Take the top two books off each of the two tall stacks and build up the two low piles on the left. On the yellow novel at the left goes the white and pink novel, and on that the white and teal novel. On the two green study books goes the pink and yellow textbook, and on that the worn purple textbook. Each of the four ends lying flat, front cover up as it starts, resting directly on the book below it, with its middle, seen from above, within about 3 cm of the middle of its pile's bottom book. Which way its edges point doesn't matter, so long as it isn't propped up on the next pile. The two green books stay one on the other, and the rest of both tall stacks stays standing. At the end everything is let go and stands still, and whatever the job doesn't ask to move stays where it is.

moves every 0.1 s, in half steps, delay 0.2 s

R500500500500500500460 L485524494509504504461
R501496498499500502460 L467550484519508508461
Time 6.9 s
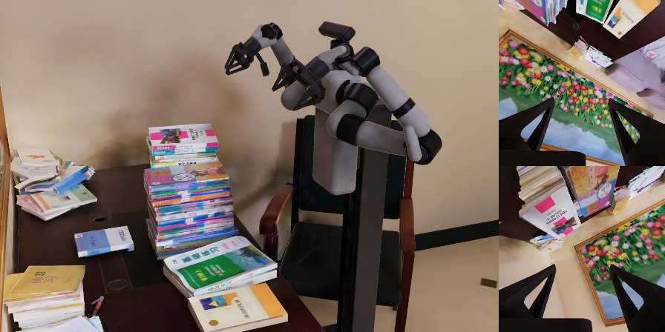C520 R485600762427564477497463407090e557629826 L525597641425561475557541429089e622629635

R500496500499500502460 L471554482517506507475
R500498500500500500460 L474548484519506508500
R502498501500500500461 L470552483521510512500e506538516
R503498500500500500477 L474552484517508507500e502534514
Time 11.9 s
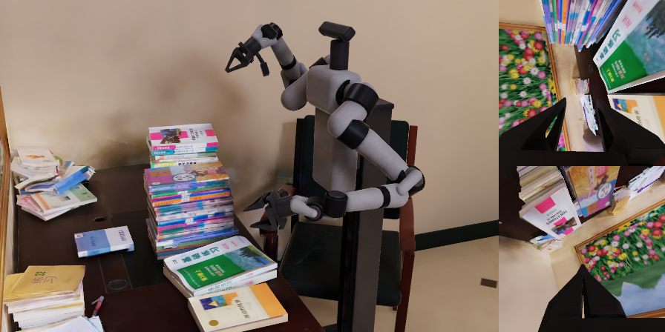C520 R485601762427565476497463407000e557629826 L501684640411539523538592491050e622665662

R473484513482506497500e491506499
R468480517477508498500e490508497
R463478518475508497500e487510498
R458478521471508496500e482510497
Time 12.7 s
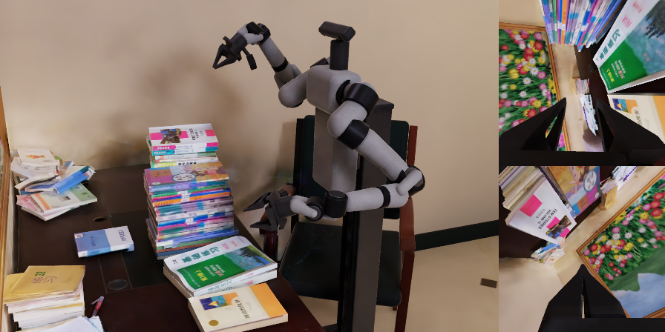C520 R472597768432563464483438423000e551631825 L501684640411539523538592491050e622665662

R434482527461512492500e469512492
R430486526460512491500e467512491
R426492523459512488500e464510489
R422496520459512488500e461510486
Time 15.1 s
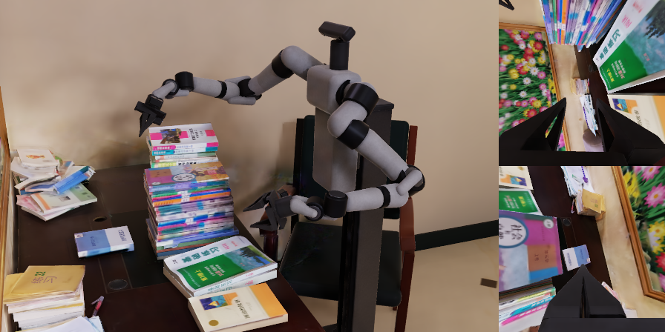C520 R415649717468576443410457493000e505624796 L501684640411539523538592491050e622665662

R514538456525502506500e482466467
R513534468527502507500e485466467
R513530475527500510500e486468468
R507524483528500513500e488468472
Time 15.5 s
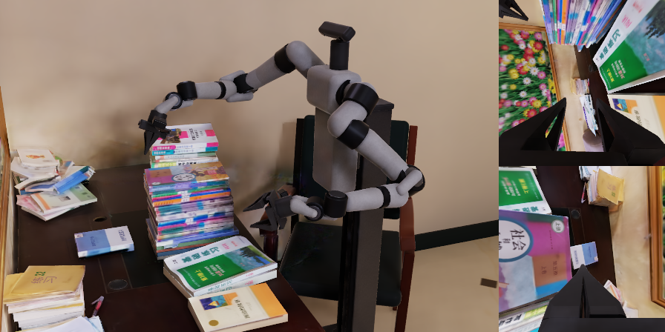C520 R420661709469586459410460485000e501618789 L501684640411539523538592491050e622665662

R505520489525500513500e490470473
R502514494524500515500e492472477
R500510500521498515500e495474479
R499506502518498516500e496476482
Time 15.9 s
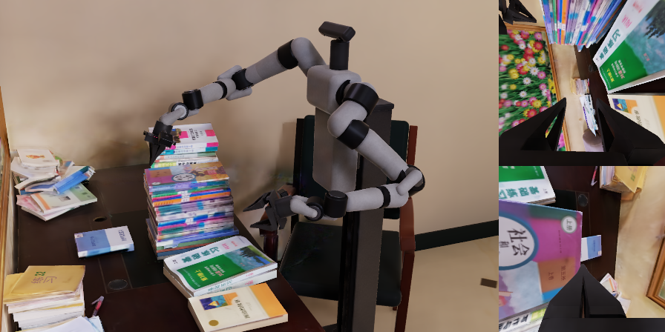C520 R423668707464590476412459477000e499612785 L501684640411539523538592491050e622665662

R495502504517500514500e496478485
R492498504515498513500e498482486
R493496500511498513500e498486489
R493494503509500511500e499490492
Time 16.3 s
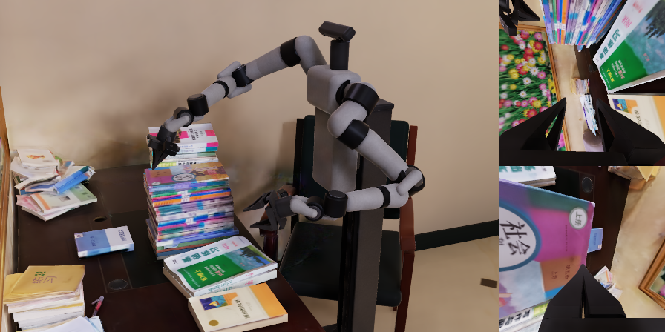C520 R425671709459590487415457471000e499608782 L501684640411539523538592491050e622665662

R493494500506498509500e499494494
R494494495501498506500e500496497
R494494495
R496496495
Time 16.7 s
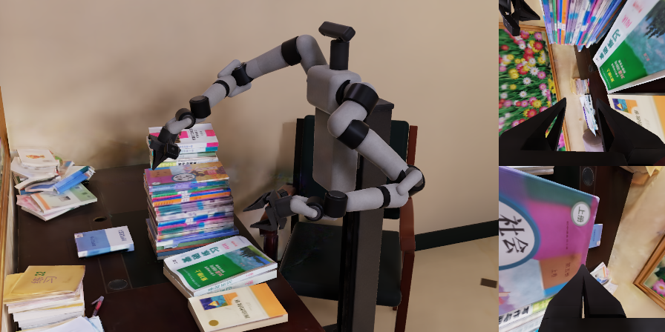C520 R424671710456589490416455469000e499607781 L501684640411539523538592491050e622665662

R496496495
R496496495
R498496496
R500498497
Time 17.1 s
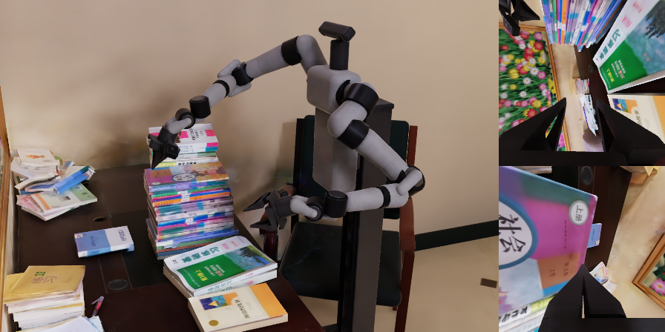C520 R424670710455589490417454469000e499607781 L501684640411539523538592491050e622665662

hold
hold
R500506497
R500510497
R501516498
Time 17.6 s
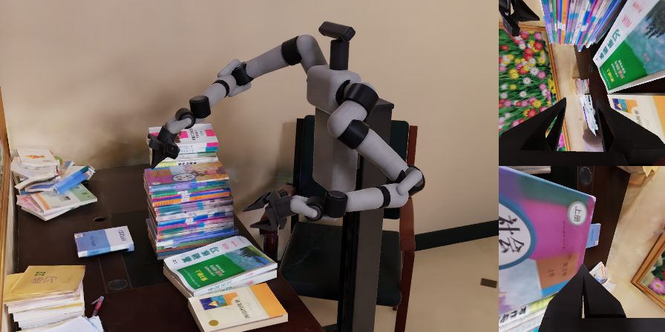C520 R423670709454588490417453469000e499607780 L501684640411539523538592491050e622665662

R502518501
R503524502
R502526504
R502524504
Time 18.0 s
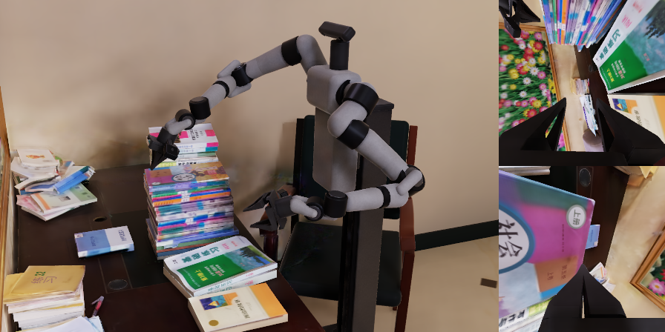C520 R423672708454588489417453469000e499608780 L501684640411539523538592491050e622665662

R500524503
R500524503
R502524504
R502522504
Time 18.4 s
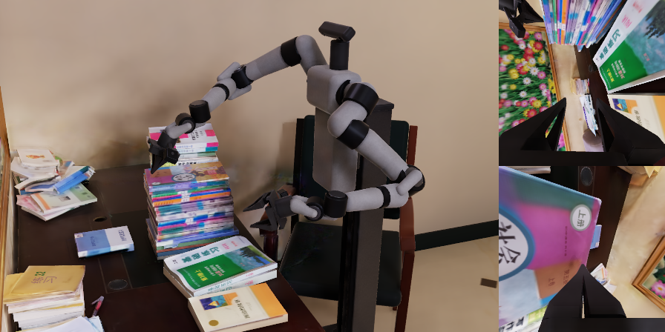C520 R423675708454588489417453469000e499609779 L501684640411539523538592491050e622665662

R500522503
R500500500
R500500500500500500500
hold
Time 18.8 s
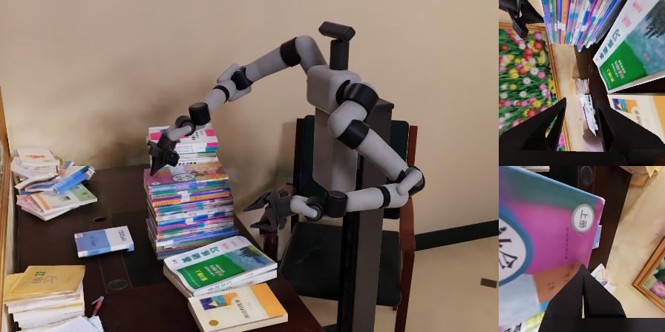C520 R423676708453588489418452469000e498610779 L501684640411539523538592491050e622665663

R502504501
R496492505 L502508528501506506500
R491482506501500496500 L505516558503512510500
R494488505 L504508550504510508500
R464490499 L506510546504508508500
R443502491 L507510559503510512500e499516539
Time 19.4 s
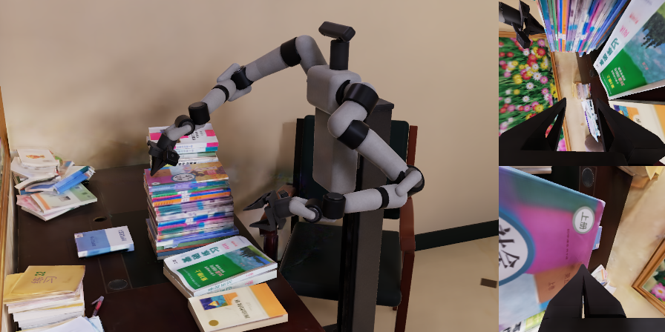C520 R422674708454588489418453468000e498610778 L501687648411536529535593490050e622666665

R457504494 L507510549506508509500e496518539
R487516491 L507510545506506509500
R496530492 L507512555505510511500
R496528499 L505508548506508509500
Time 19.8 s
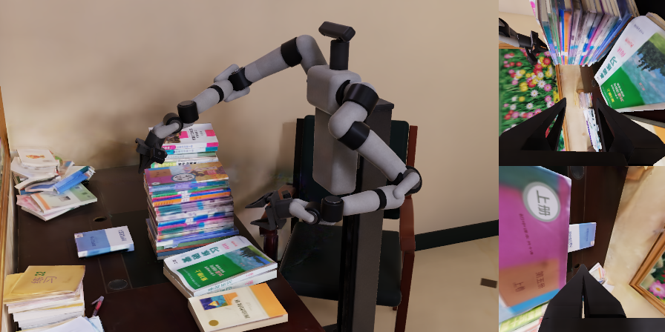C520 R413674707454588489418453468000e497610773 L502689657411530534528595489050e622668671

R509520509 L507508545504508508500
R518508506 L506510556503510512500
R513502502 L507508549506510509500e495510531
R520508510502502494500 L507510545504508508500e495510531
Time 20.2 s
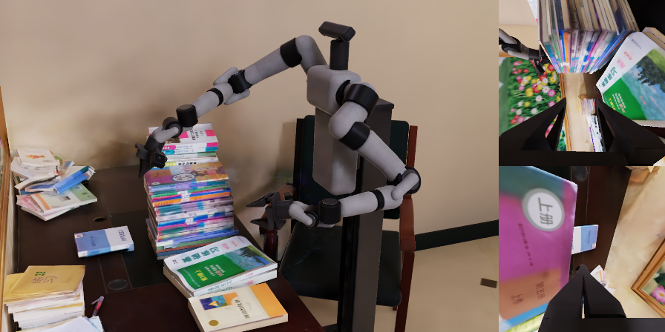C520 R414676706454588489418453468000e497612772 L503692669412524542521597489050e622670674

R533508512503502490500 L507514552505508511500
R530506509503502490500 L504508545507508507500
R531504508504502488500 L505506514
R539506511503502485500 L501500496
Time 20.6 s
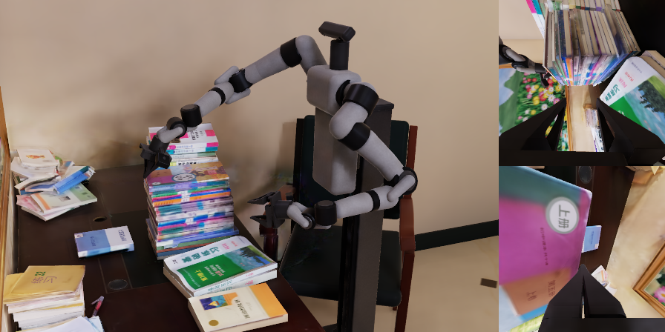C520 R418677707457590490416456468000e497611775 L504694679415518549515598491050e621671678

R550508509503500482500 L501500496
R551510512504500484500 L501500496
R551512512504500484500 L501500496
R551512512503502482500
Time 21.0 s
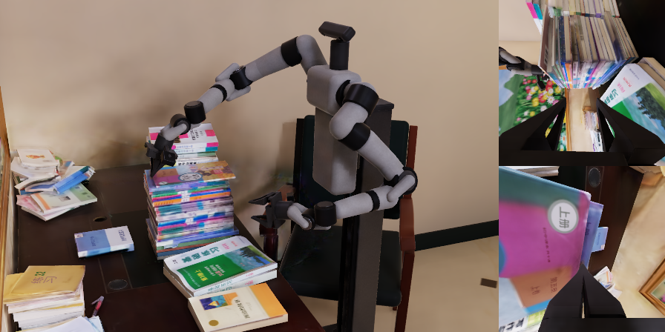C520 R425677708463593492413463467000e498609777 L504695679415518549516598491050e622671679

R552512513504502481500
R555514513506500482500 Le497504510
R555516513506500482500 Le496504512
R558516512505502479500
